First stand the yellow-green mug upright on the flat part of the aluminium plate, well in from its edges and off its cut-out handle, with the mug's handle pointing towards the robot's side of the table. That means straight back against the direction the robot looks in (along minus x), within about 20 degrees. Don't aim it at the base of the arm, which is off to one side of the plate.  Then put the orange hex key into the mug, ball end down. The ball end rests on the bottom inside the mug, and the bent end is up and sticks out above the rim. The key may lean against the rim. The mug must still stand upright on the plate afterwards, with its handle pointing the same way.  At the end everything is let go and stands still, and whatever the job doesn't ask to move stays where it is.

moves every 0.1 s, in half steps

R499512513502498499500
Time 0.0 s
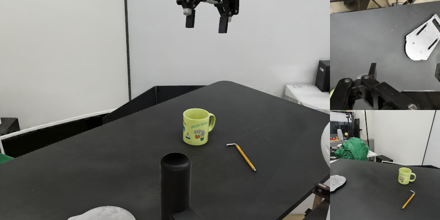C526 R520554442490594469417475450087e579479356

R499522526
R498542548506494498493
R498558568509492498493
R500566574509490498494
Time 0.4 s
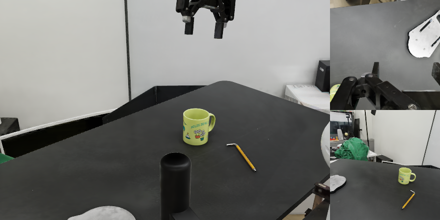C526 R519559447490595471418476448080e577479359

R502570580510490497494
R503570582510490497494
R504570586510490497494
R504548566508492497500
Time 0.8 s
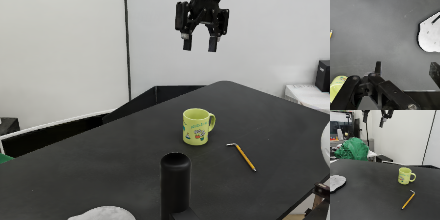C526 R519569456492596475420478445074e572480365

R504548569508492497495
R504548576509490496495
R502554588512488496500
R503542572509490496500
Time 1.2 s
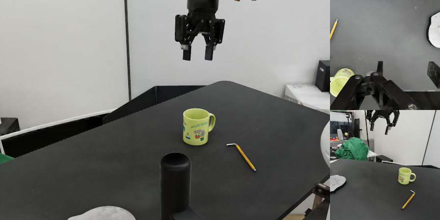C526 R518577464493597478422481441069e568481371

R502548573509492496494
R502550578509490496494
R502558588509490496500
R503544572508492497500
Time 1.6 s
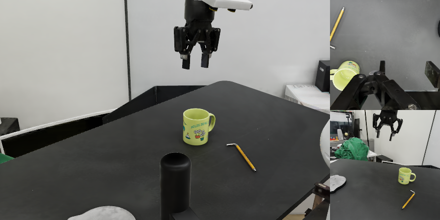C526 R518585473495598482423484438063e563483377

R503548575508492497495
R501552579509490496495
R499558587510490497500
R499546573508492497500
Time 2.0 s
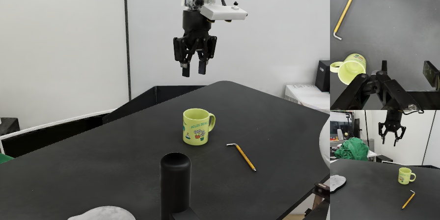C526 R518591480496599485425487435058e559485383

R499552573509492498494
R497556577509492498494
R496562582510490500500
R497548567507492500500
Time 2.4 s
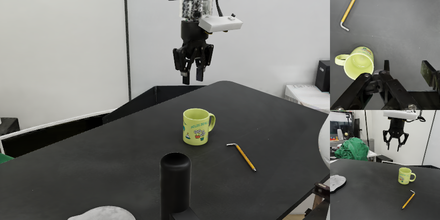C526 R518599488499599489427492432052e555489389

R494556566507492500495
R492562568508492501495
R492572573510490503500
R492558560507492502500
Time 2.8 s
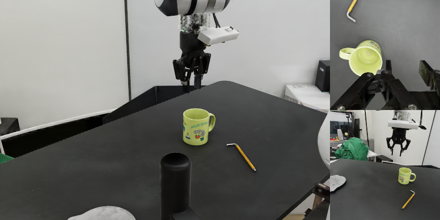C526 R518608496500600493430495429046e551493395

R492558553507494502495
R489554545507494502495
R488552541507494502500
R489548535507494502500
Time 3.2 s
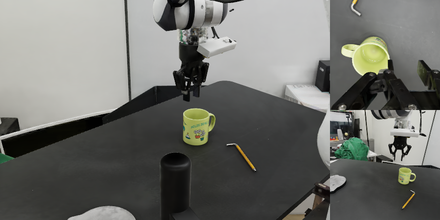C526 R519618501502600496432498427041e548498400

R489540533505494504500
R490530530504496505500
R489524525504496505500
R489520523504496505500
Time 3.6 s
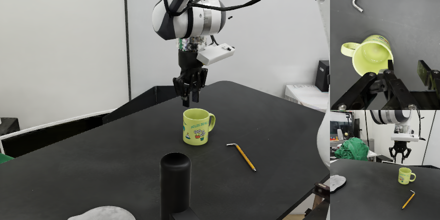C526 R519622503502600498433500425041e546500403

R490520520504496505500
R490522520
R491522519
R492520516
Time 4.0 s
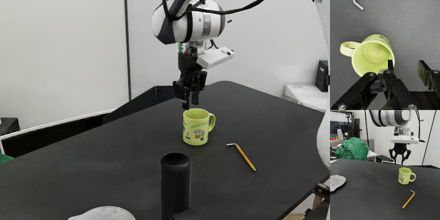C526 R518625503502600498434500425041e546501404

R492514516
R492508516
R489504515
R489502515
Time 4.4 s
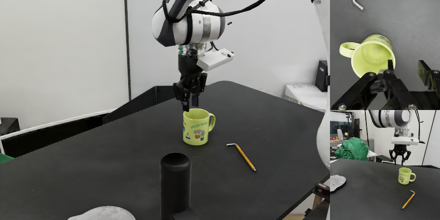C526 R518626504502600498434500425041e546502404

R489502515
R492504513
R497504510
R499504506
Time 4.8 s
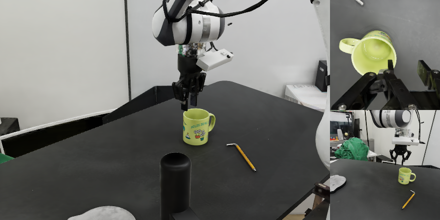C526 R517626505500600499435499424041e546502405

hold
hold
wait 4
R502512503
R503526508
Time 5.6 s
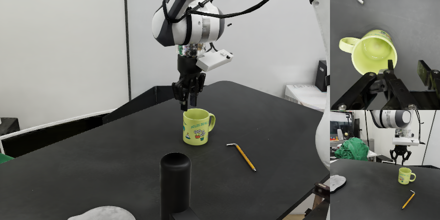C526 R517627506500600499435499424041e546503406

R503546510
R504558512
R502558513
R501552512
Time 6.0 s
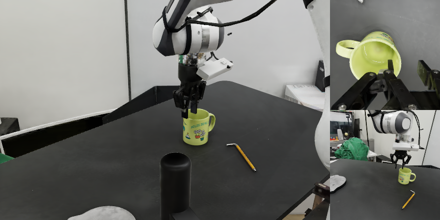C526 R518635507500600499434499424041e544506409

R501540512
R500528510
R499520508
R498518507
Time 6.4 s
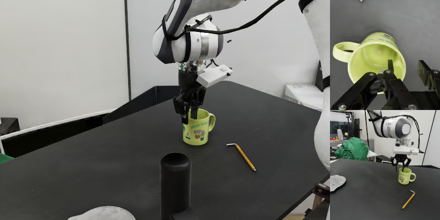C526 R518639507500600499434499424041e543509411

R498518504
R498520504
R500522503
R500516503
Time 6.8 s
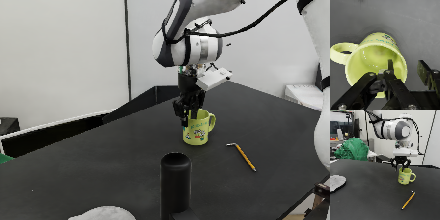C526 R518642507500600499434499424041e543510412

R500510503
R498504504
R498500504
hold
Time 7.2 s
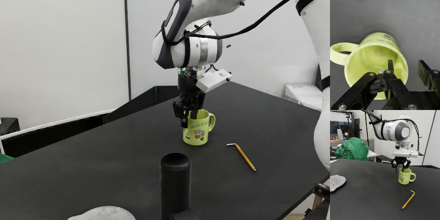C526 R518643508500600499435499424041e543511412

hold
hold
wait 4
R500500500502500499460
R500500500502500499460
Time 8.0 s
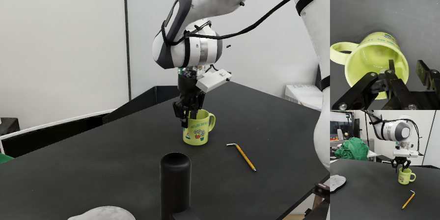C526 R518643508500600499435499424039e543511412

R500500500502500499461
R502500499502500499471
R500500497502500499481
R500500497502500499491
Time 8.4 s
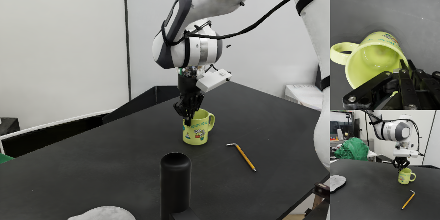C526 R518643508500600500435500424006e543511412

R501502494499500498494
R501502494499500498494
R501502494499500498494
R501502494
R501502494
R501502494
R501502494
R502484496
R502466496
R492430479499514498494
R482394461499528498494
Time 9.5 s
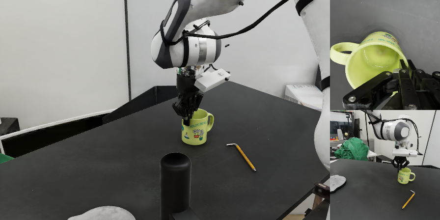C526 R516641508500600500433500426006e542510411

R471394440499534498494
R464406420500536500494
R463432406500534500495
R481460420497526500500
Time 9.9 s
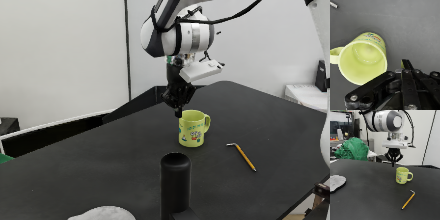C526 R508631498499600500422500437000e541503403

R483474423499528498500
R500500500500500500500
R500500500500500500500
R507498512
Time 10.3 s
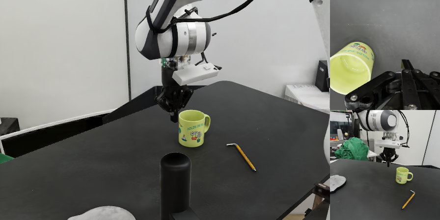C526 R506631492500600498420499440000e541500400

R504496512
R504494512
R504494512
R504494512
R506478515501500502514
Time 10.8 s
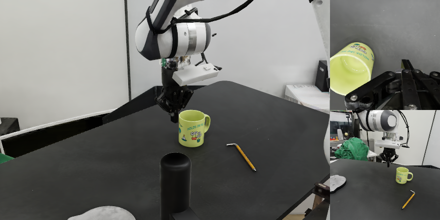C526 R506631492500600498420499441001e541501400

R506464518501500502507
R519456533501488502519
R531454542501478502510
R534460537500476500512
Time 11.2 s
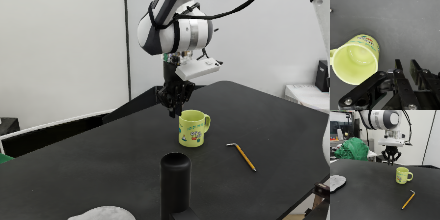C526 R507628497499600501423500436020e542500400

R535472534499476498515
R528482529497476500513
R522488523496478498510
R518492521496480498500
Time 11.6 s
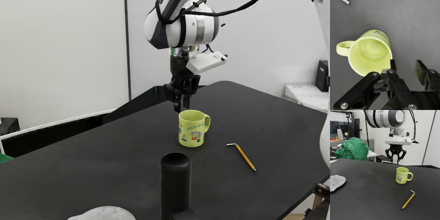C526 R512626502499600502430501429034e544501402

R514496519496482498500
R509498516496486501500
R509500516496486501505
R510500517496486501505
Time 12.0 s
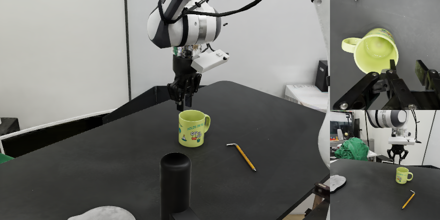C526 R514626504499600502435501424037e545501403

R510500520497486500500
R506498515497490500500
R503498510496494501500
R500496507496496501500
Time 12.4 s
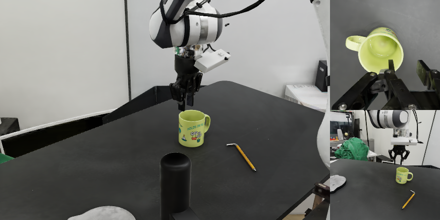C526 R515626505499600502437501422039e545502404

R499496506494496499500
R500496503
R500494503
R501496504
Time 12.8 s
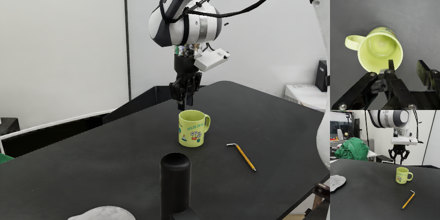C526 R515626505500600501438500421039e545502405

R501498504
hold
hold
hold
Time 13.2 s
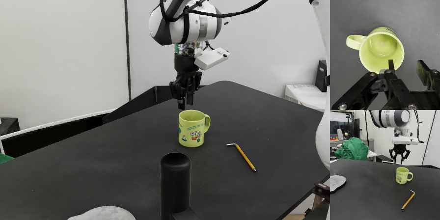C526 R515626506500600500439500421039e545503405

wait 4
R500514497
R500528493
R500550493
R498560494
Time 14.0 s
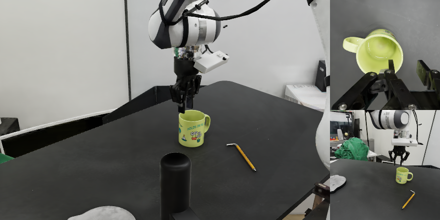C526 R515629505501600498439499421039e544504406

R496562498
R496556501
R497546502505502504500
R495532504505502504500
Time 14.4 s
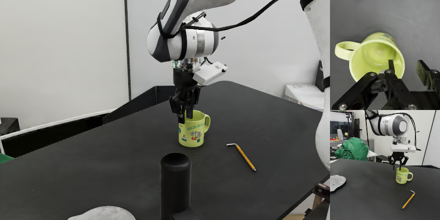C526 R515637504502600498440499420039e543508409

R495524504505502504500
R495520504506502505500
R495520506506502505500
R495522504505502506500
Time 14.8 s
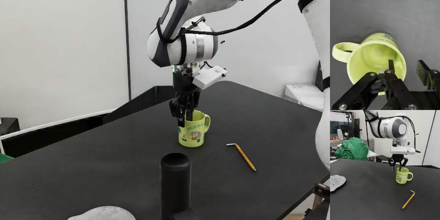C526 R515640504502600498440500420039e542509410

R497524502504502505500
R495520504504502505500
R494514505505502506500
R493508508505502506500
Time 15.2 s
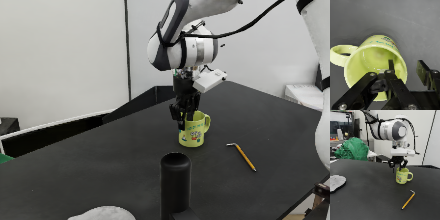C526 R515643504503600498440500420039e542510411

R493504508505502506500
R495502506505502506500
R495502506505502506500
R495502504504502505500
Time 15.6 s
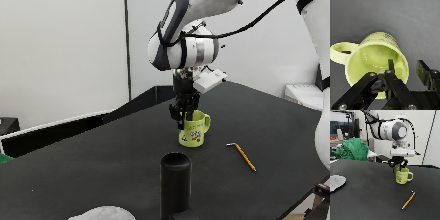C526 R515643505501600499439500421039e542510411

R499504498
R499504496
R499502496
hold
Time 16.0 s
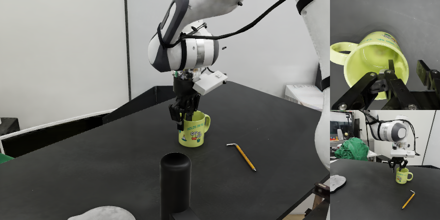C526 R514643505500600500439500421039e542510411

hold
hold
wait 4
R502496499500500500460
R502496499500500500460
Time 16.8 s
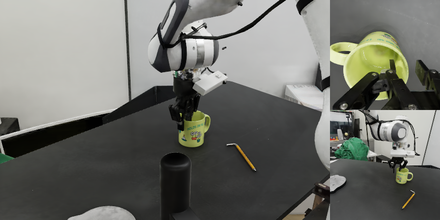C526 R514643505500600500439500421031e542510411

R502496499500500500463
R502496499500500500473
R502496499500500500483
R502496499500500500493
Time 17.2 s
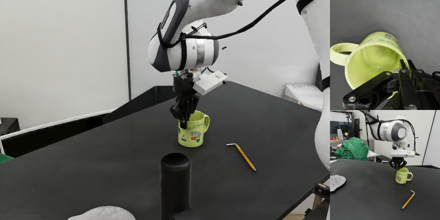C526 R514643505500600500439500421006e542510411

R500498497500500500494
R500498497500500500494
hold
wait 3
R500482500
